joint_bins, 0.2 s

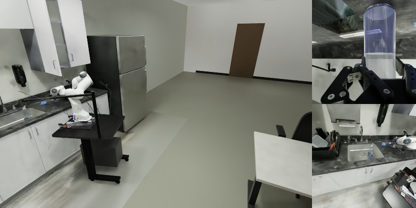R joints 73 -69 -102 -131 -154 118 103, 571 -387 109, 59 -68 -43, 75 66 0, 62. Camera -1179 1818 972, 10 -91 -39, -99 -11 0

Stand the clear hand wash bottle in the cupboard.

114 136 140 122 141 133 124 65
